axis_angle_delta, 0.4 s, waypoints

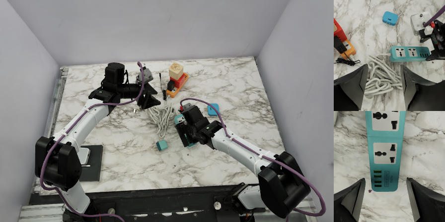R 286 -135 60, 43 18 -88, 39 -92 1, 70. L 415 6 204, 17 -93 -34, -96 -23 16, 52. Camera -3 -21 889, 45 -1 -89, -6 -100 -1

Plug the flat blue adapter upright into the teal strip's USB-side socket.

right position: 0.5 0.5 1.5; rotation: 0.53 -0.82 -0.22 1.9; gripper: 7.0
left position: 0.0 0.0 0.0; rotation: -0.50 0.22 -0.84 0.1; gripper: 5.3
